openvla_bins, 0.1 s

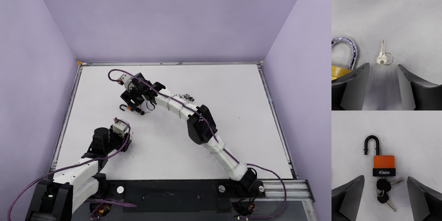R -170 -51 1054, -61 4 79, 52 -74 44, 68. L -194 135 993, 44 -34 83, 86 43 -28, 43. Camera 953, -2 -51 -86

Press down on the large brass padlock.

128 128 128 128 128 128 200 128 128 128 128 128 128 124
